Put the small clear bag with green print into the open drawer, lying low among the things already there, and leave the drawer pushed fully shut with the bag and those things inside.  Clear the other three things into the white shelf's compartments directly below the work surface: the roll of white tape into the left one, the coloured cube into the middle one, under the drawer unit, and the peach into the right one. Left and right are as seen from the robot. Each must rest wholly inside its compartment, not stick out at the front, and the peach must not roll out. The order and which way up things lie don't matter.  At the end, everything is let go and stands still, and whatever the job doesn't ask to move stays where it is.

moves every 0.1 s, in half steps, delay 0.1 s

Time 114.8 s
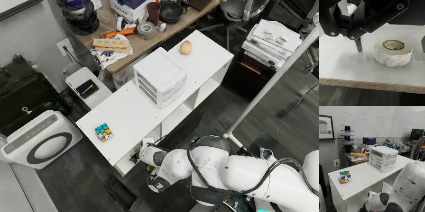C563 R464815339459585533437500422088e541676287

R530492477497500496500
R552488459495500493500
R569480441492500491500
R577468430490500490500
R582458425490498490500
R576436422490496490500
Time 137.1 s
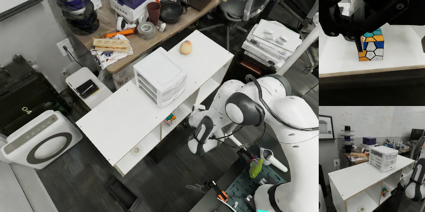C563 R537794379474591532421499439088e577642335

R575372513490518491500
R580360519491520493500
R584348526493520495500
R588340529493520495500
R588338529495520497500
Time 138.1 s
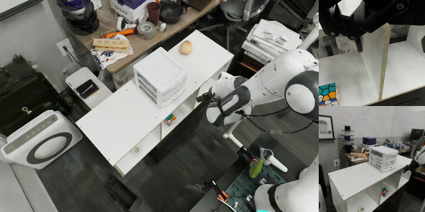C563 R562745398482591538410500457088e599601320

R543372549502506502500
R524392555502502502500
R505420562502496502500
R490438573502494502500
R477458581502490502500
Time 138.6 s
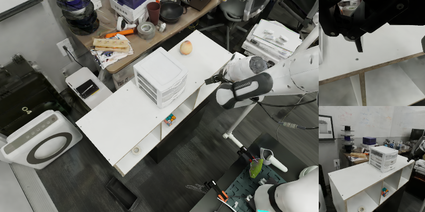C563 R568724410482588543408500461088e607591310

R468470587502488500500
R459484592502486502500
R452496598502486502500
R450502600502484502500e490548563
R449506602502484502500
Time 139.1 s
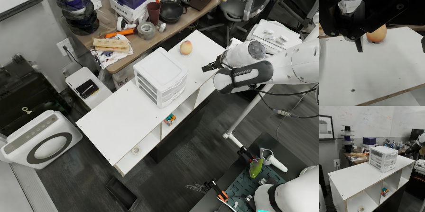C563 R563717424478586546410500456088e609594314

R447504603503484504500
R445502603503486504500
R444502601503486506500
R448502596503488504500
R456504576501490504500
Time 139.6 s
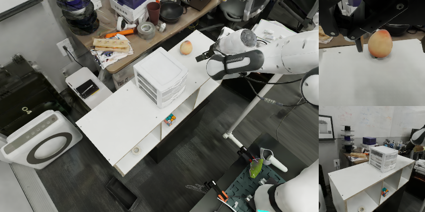C563 R555716441473584547414501449088e607601323

R461504566501490504500
R463504557500490502500
R466502550498490502500
R471502544498490502500
R474500537498492502500
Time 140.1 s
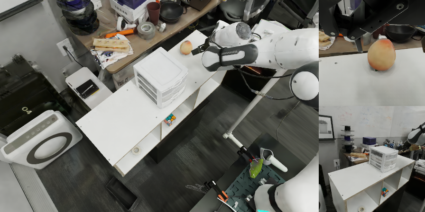C563 R550716451470582548416501446088e607608329

R477502532498492500500
R478502528498492500500
R478502524498492500500
R478502524498492500500
R479502522498492500500
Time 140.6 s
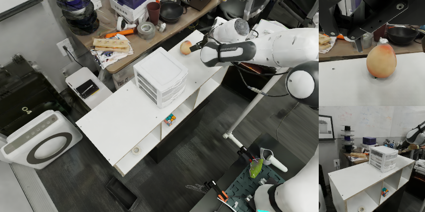C563 R548715456468582548417500445088e607611332

R482502515498494500500
R486504511498494500500
R487504506498494498500
R489504504498494498500
R489502504498494498500
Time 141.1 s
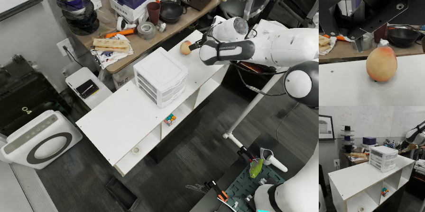C563 R547715458468581548417500444088e606613333

R488502502498494498500
R490502502
R492502501
R496502501
hold
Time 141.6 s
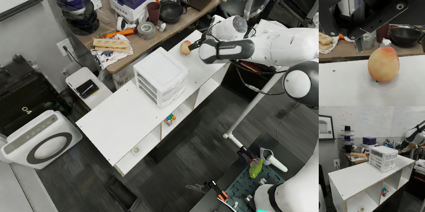C563 R546715458467582547419500442088e606614333

hold
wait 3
R493512505
R488526512
R480546526
R474562535
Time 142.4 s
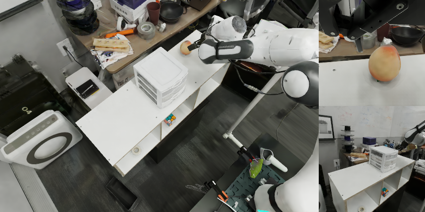C563 R545717458467582546419500442088e606615335

R471572544
R472572547
R479558542
R482548540
R486536537
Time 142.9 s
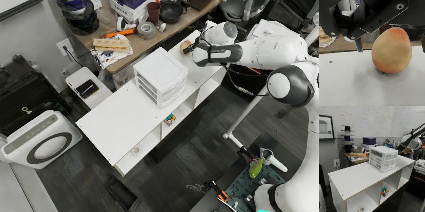C563 R540729463466582546419499442088e602626340

R489530532
R491524530
R492522526
R497514519
R497514517
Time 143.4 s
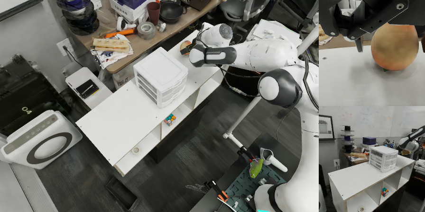C563 R538734467465582546419498442088e600633342

R499514516
R499516516
R499518516
R498514514
R500510512
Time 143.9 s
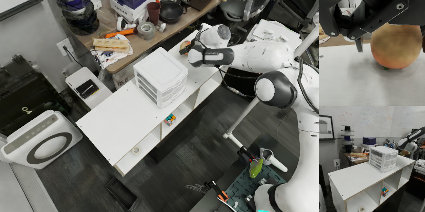C563 R537736468465582546419498442088e599637343

R502504510
R503502508
R505500505
R505500503
hold
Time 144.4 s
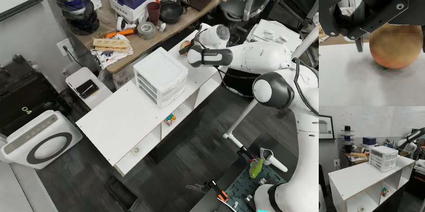C563 R536737469466582546419500441088e598638343

hold
hold
hold
hold
R500500500500500500460
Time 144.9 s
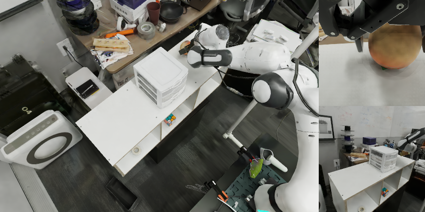C563 R537737470467582547419500442088e598638343

R500500500500500500460
R500500500500500500460
R500500500500500500460
R500502498500500500460
R500502498500500500460
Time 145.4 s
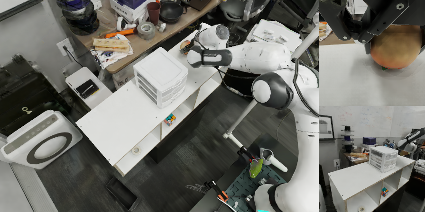C563 R537737470467582547419500442067e598638343

R500502498500500500460
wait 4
R507486491
R511472482
R526456461498500500490
R541440442498502498490
R556438423496506499490
R565446406493508497490
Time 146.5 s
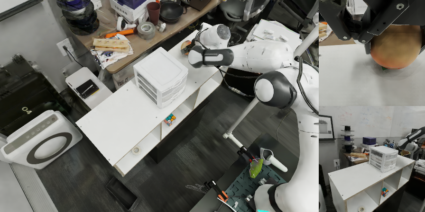C563 R539735468468582547418501442067e599634342

R571458394493508497490
R574470388491510497490
R575476384491510497490
R575476384493510497490
R574474386493510497490
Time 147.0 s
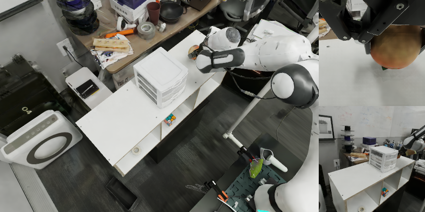C563 R549732454472585544416500446067e603619336

R574472386493510497490
R572472388493512497490
R572470388493512497490e514414429
R570472390493512497490
R569472391495510497490
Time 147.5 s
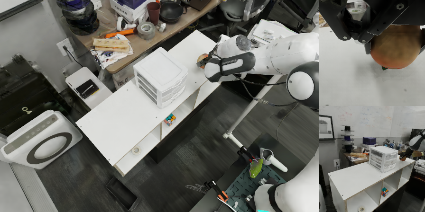C563 R560732439477588541412499452067e606608329

R569472391497508494490
R569474391497506494490
R569484395497506494490
R568492399495506497490
R562516414
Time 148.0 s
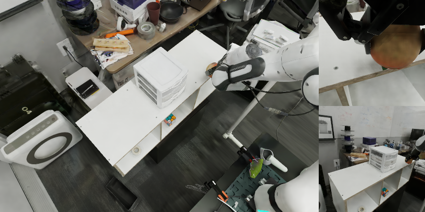C563 R571732423481590538409499458067e608600322

R557536431
R539558457502496500490
R525572479504494499490
R511584502506492501490
R501592516508490501490
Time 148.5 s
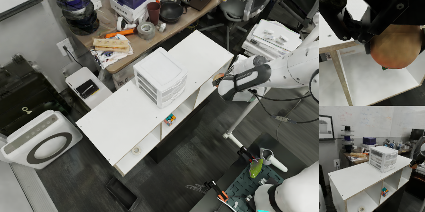C563 R580741413483592536409499460067e612600323

R497594527509490503490
R496594535509490503490
R495592539509490505490
R495592541509488505490
R495590543511488504490
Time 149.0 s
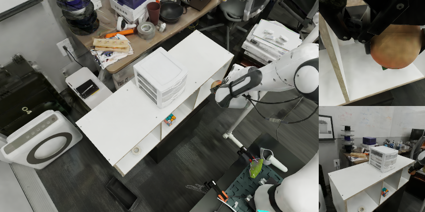C563 R581759415482591536410500456067e614614334

R495590543511490504490
R493590544511490504490
R491590542511490504490
R491590544511490506490
R493588544511490506490
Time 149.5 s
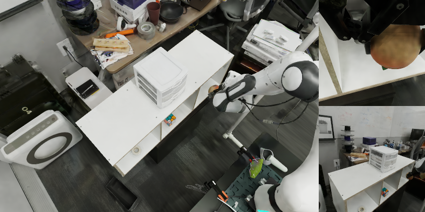C563 R582777419480591537412500452067e617631343

R494588548511490506490
R494588550511492506490
R489584557513492506490
R482582562514492508490
R472572574515494507490
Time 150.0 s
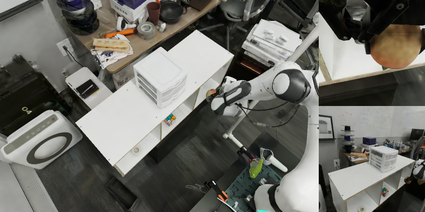C563 R582795423477590537415499448067e620649348

R466564585516494509490
R459546592516496509490
R454530597516496509490
R454516597516498509490
R457506593514498508490
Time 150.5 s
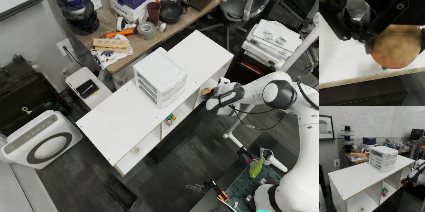C563 R576806434473587542416499446067e620667348

R465502577513498506490
R469504566511498504490
R473506555509498505490
R478506548509498503490
R481504544509500503490
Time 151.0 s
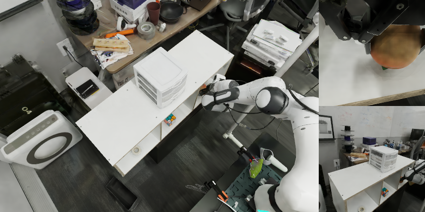C563 R570808443470584545416499446067e617676347

R486500537507500503490
R487502531507498503490
R489504528
R490506526
R492508526
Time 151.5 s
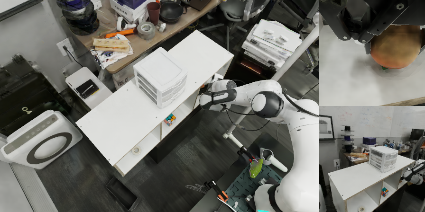C563 R568811446470583546416500446067e615682345

R494502523
R495500519
R496500515
R498500511
R497500509502498502521
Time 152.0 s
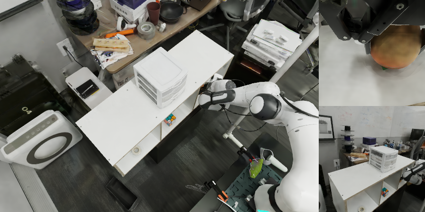C563 R567812448469582548416500446067e614685345

R499500508500498502521
R499500506500500502521
R501496508500500502514
R503492508
R503492506
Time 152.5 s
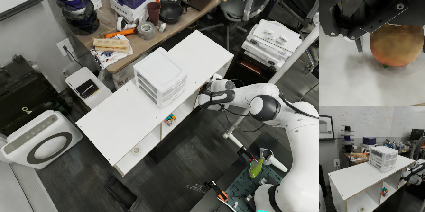C563 R567812449469582548416500445088e614686344

R503494504
hold
hold
R497498496
R497498496
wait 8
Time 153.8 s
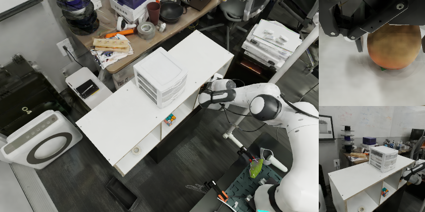C563 R567812450468582548416499445088e614686344

hold
R502496500
R502498502
hold
R504500499
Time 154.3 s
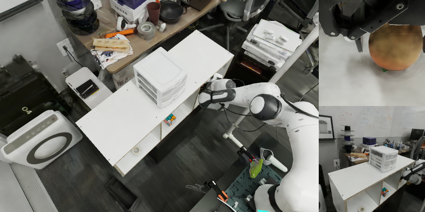C563 R567811449468582548416499445088e614686344

R504502499
R504502499
R504502499
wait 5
R510494486
R519490470500500498500
R534484448497500496500
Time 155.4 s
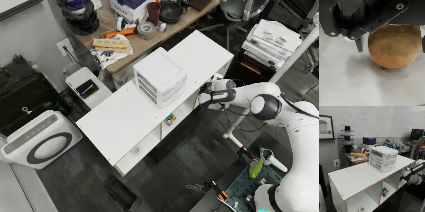C563 R567812449469582547416500445088e615685344

R541480434
R536480439
R533478442494502501500
R525476447
R518478452496500501500
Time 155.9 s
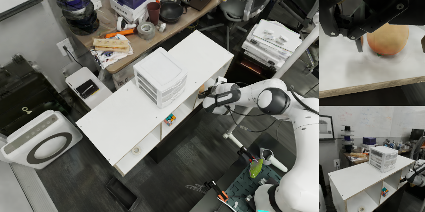C563 R574810440471583547416501446088e620677347

R513478459
R508482466496500501500
R503484473
R502484477
R501484482
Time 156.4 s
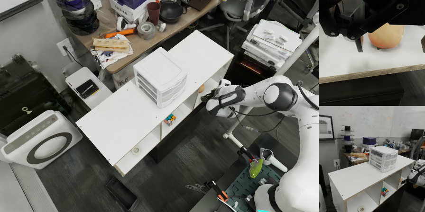C563 R578809434472585545416501445088e623671348

R501486482
R502488486
R496490490
R493490497
R490490500
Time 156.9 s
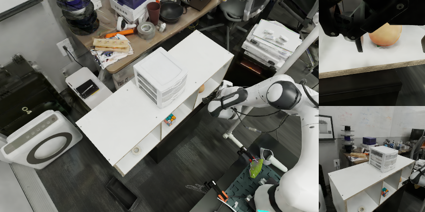C563 R580808430472585544416500446088e624668348

R489490504
R489492504
R489492504
R489494504
R490496502
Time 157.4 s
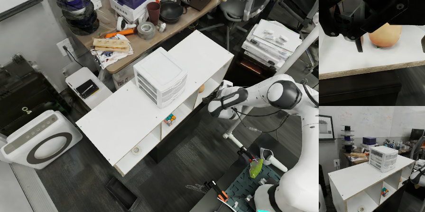C563 R580807430472585544416501446088e625668348

R492498501
R496500501
hold
hold
hold
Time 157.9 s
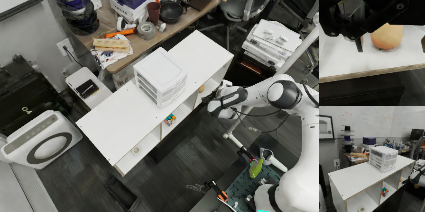C563 R579806431471585545416500446088e625668348

hold
hold
hold
hold
hold
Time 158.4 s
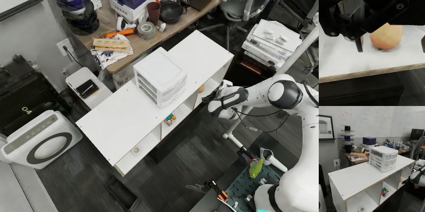C563 R579806431471585545416500446088e625668348

hold
hold
hold
hold
hold
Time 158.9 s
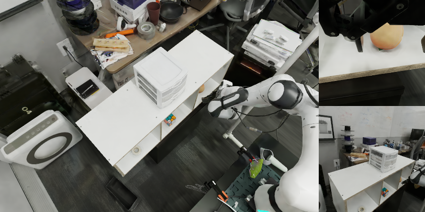C563 R579806430471585545416500446088e625668348

hold
hold
hold
hold
hold
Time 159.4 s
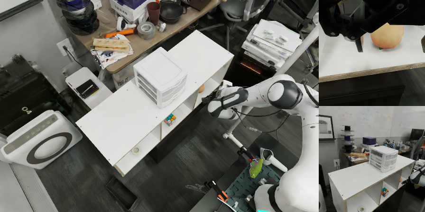C563 R579807430471585544416499446088e625668348

done
